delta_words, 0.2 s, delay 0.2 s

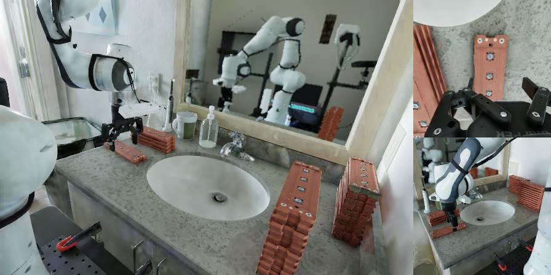R -263 367 719, 0 100 -1, -60 -1 -80, 88. Camera 401, 4 38 92, 99 -11 0

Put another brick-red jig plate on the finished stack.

R left 6 down 23 away 21 cw 1
